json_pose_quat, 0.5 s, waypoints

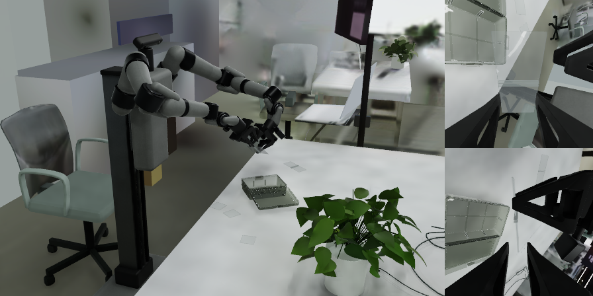R 431 43 209, 49 47 -73, 37 64 67, 24. L 420 102 164, -37 -65 -66, -53 -44 73, 46. Camera 904 -1660 829, -32 88 -34, 94 34 0
{"right": {"position": [0.431, 0.043, 0.209], "rotation": [0.177, 0.274, 0.889, 0.321], "gripper": 0.024}, "left": {"position": [0.420, 0.102, 0.164], "rotation": [0.407, 0.846, -0.341, -0.056], "gripper": 0.046}}

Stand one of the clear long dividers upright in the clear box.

{"right": {"position": [0.430, 0.045, 0.208], "rotation": [0.175, 0.270, 0.890, 0.324]}, "left": {"position": [0.420, 0.103, 0.166], "rotation": [0.406, 0.847, -0.340, -0.058], "gripper": 0.040}}
